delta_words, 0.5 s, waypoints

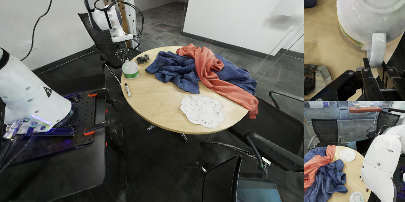R -202 465 745, 21 89 -40, -89 0 -46, 18. Camera 507, -1 78 62, 100 1 0

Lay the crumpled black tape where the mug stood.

R down 8 near 1 tipaway 1 open 20
